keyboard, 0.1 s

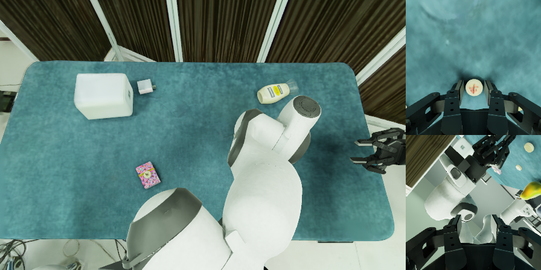R 452 648 211, -100 0 0, 0 71 -71, 44. L 256 836 280, 0 100 -1, 71 0 -71, 32. Camera 854, 1 93 37, 100 -1 0

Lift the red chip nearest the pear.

R> x1 L> d1 s1 x32
